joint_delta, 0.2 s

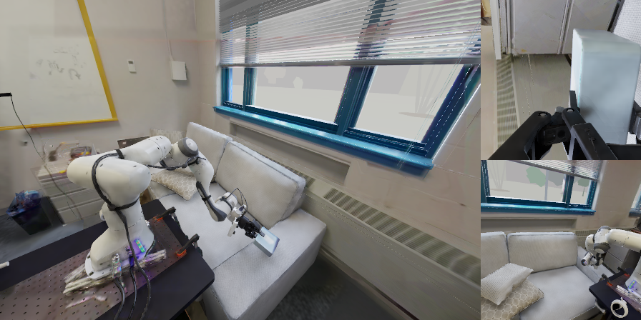R joints 36 89 -40 -95 -64 146 75, 551 -245 177, 25 -92 -30, -10 29 -95, 43. Camera -13 -613 1000, 63 64 -44, 73 -69 4

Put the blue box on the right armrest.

R471530510539499512511460
